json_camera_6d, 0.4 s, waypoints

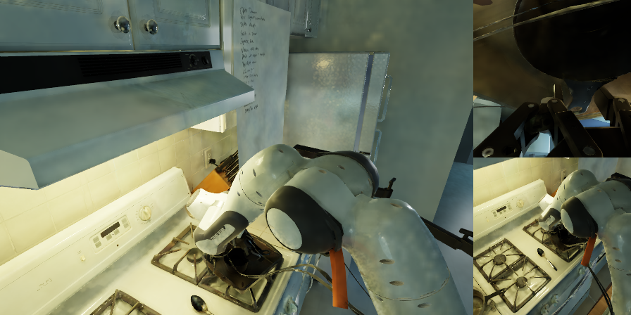R 82 351 947, 64 66 39, -16 -39 91, 40. Camera 763, 0 -92 -39
{"arm": {"position": [0.082, 0.351, 0.947], "rotation": [-0.756, 0.639, 0.142, -0.157, -0.387, 0.908], "gripper": 0.040}}

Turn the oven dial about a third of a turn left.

{"arm": {"position": [0.054, 0.291, 0.923], "rotation": [-0.838, 0.544, 0.050, -0.203, -0.395, 0.896], "gripper": 0.040}}
